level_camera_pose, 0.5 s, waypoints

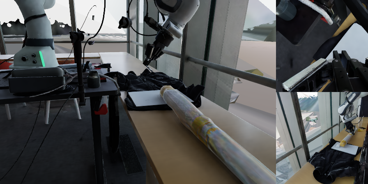R 42 149 864, -57 82 6, 53 31 79, 10. Camera 357, 0 32 95, 100 -1 0
R510537466443582506553531579010

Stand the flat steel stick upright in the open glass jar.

R484522460409538484491519598000
